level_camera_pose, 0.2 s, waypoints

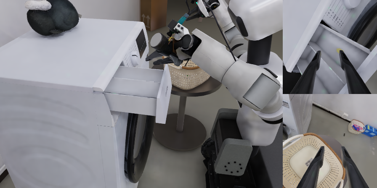R 229 343 1215, -79 55 26, 5 -38 92, 27. L 35 312 651, -68 55 49, 73 54 41, 32. Camera 1190, 0 56 83, 100 0 0
R557586554421555526505462592027 L509578413432555549573554541032

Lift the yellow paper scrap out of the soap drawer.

R557586554421555527505462592028 L500586412438576522554520582032
